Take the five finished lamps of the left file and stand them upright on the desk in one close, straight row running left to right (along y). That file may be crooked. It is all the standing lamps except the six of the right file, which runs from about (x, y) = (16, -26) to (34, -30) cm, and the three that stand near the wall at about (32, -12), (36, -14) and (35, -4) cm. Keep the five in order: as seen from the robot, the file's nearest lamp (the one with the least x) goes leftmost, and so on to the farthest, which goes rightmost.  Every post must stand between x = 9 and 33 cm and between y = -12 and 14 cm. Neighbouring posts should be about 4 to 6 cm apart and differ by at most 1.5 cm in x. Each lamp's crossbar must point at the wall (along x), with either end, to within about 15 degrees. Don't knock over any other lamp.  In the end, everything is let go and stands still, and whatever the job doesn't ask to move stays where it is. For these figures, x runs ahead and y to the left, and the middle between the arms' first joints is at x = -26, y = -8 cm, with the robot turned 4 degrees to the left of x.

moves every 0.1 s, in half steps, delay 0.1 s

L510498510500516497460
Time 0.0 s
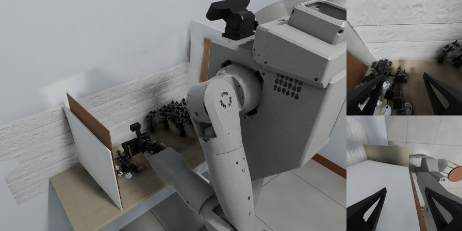C534 R585641548498600499563500423090e679534530 L448705496441536573578502562090e550695374

L519496518502532496460
L530494527502540499460
L529492529500538503478
L541488542498540501494
L550486550498540501500
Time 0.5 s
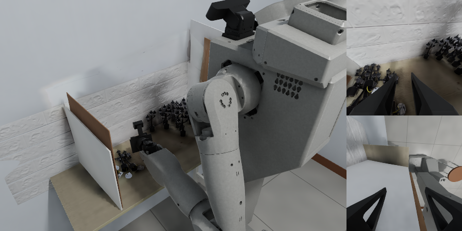C534 R585641548498600499564500423090e679534530 L458704503467537587593499536033e540695368

L527488533500524503500
L525490531500522503500
L539492539500526500500
L541494539499526498500
L533486541501526502500
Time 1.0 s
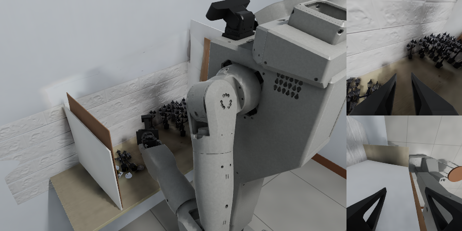C534 R585641548498600499564500423090e679534530 L470701513489537592599499513033e527695368

L537486543500528503500
L539490539498526501500
L534486539498526501500
L541486545498528501500
L534490539501524502500
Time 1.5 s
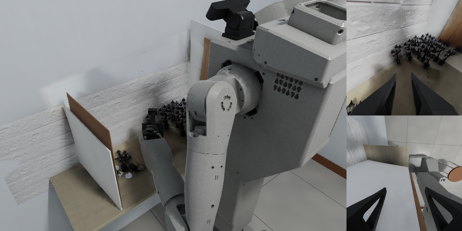C534 R585641548498600499564500423090e679534530 L481699523510538592599499490033e515697373

L533486541501526502500
L539488543501530502500
L536490538500526503500
L527482543500524503500
L537486547500528503500
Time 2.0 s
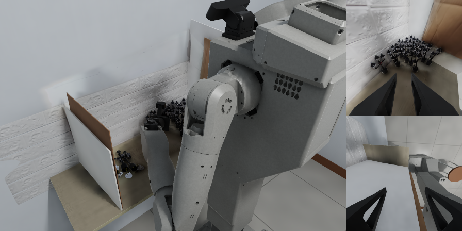C534 R585641548498600499564500423090e679534530 L492696532530537588595499468033e504698383

L533490541501524502500
L525488536501524502500
L525490534501526502500
L528498531498526501500
L514490529501522502500
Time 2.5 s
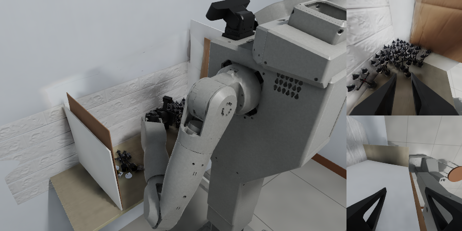C534 R585641548498600499564500423090e679534530 L503696541550539577584499446033e494697394

L508492524501520502500
L510496520501520502500
L508498514501516502500
L499498508501510502500
L500500507500508500500
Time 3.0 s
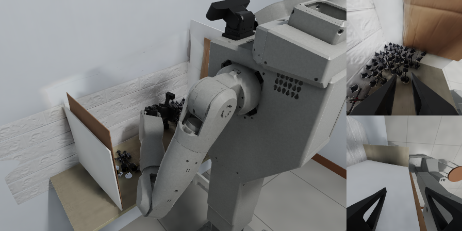C534 R585641548498600499564500423090e679534530 L506695546560539570576500435033e488696402

L505504506500510500500
L507504510502512499500
L504502509502510499500
L499500508500508500500
L498498504
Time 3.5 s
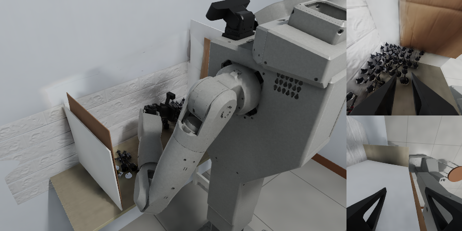C534 R585641548498600499564500423090e679534530 L508697547565540565571500429033e485696405

L497498502
L497498500
L496500498
hold
hold
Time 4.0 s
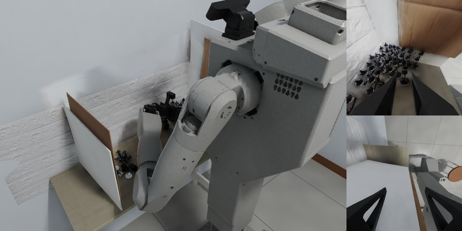C534 R585641548498600499564500423090e679534530 L508696547566540564570500428033e485695407

L508512507502504499500
L516526515500506500500
L525544524500508500500
L532542526500510500500
L520528520
L513520518
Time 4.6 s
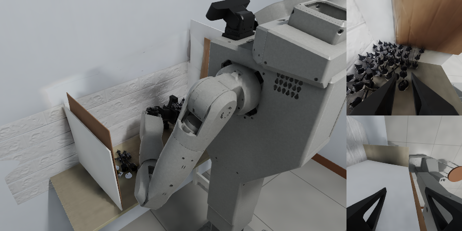C534 R585641548498600499564500423090e679534530 L513705551570540559565499424033e486696411

L512520516
L512520513
L516518511
L510516510
L505512506
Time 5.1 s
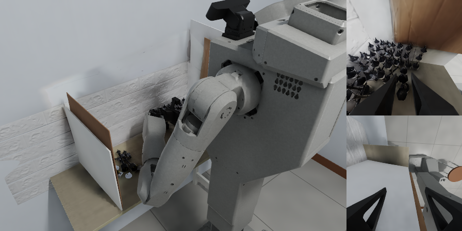C534 R585641548498600499564500423090e679534530 L515709554570539560565499424033e488697413

L502504503
hold
L501498502503500500476
L501500502501500502476
L501500502500500500488
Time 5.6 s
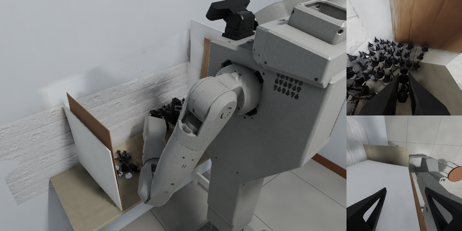C534 R585641548498600499564500423090e679534530 L515710554570539560565501424021e488697414

L502502499500500500490
L500500500500500500490
L500500500500500500490
L498496497
L495490496
L494486495
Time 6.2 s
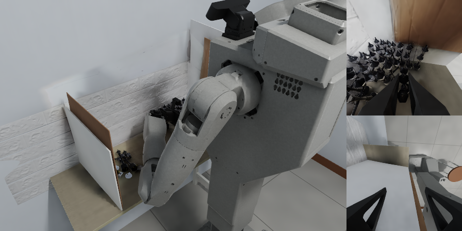C534 R585641548498600499564500423090e679534530 L516709554570539560565500424021e488697414

L492480493
L494486495
L496494498
hold
hold
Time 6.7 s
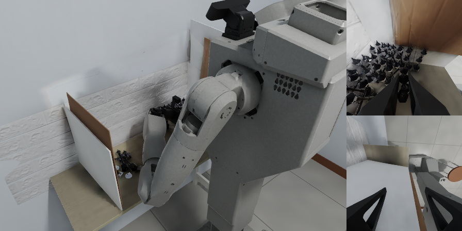C534 R585641548498600499564500423090e679534530 L516706554570539560565501424021e489697412

L489500488500488500490
L482500479500476500490
L473500467500466500490
L482518456496464498490
L477516452496462498490
L469508451498462497490
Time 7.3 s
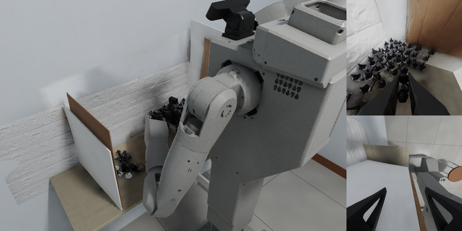C534 R585641548498600499564500423090e679534530 L507705549550538578584501446021e496699401

L456502451499462498490
L453504447499462498490
L453504447499462498490
L451504447499462498490
L476504468499478498490
